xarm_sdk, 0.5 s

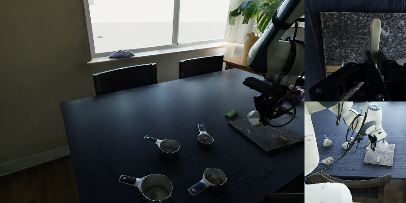R 537 -175 76, 2 1 -100, 99 -14 2, 13. Camera 186 513 483, 79 -42 -45, -47 -88 0
arm.set_servo_cartesian([537.1, -175.0, 76.4, 179.1, -1.0, 82.1])
arm.set_gripper_position(128)

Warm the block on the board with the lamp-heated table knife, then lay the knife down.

arm.set_servo_cartesian([574.7, -150.2, 135.8, 180.1, -0.1, 81.9])
arm.set_gripper_position(2)
